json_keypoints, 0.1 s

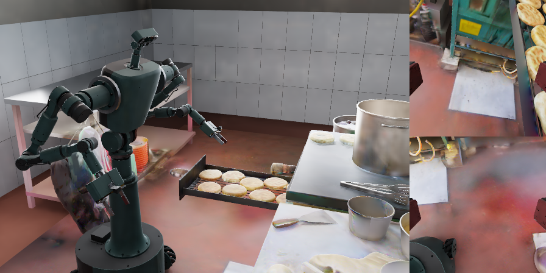R 355 -421 122, 55 0 -84, -3 -100 -1, 86. L 447 416 130, 81 -1 -59, 18 -95 27, 86. Base. Head 0 45. Camera 1292 -1573 950, -41 85 -34, 90 43 0
{"right": {"points": [289.2, -420.6, 222.7, 356.5, -367.9, 123.2, 353.8, -473.8, 121.7]}, "left": {"points": [350.1, 417.6, 200.3, 456.6, 366.0, 143.9, 437.3, 466.2, 115.2]}, "base": [0.0, 0.0, 0.000], "head": [0.000, 0.791]}

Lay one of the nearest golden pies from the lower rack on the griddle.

{"right": {"points": [289.1, -420.5, 222.6, 356.5, -367.9, 123.2, 353.8, -473.8, 121.8]}, "left": {"points": [350.0, 417.6, 200.3, 456.6, 366.0, 143.8, 437.3, 466.2, 115.2]}, "base": [10.1, -0.6, -0.018]}
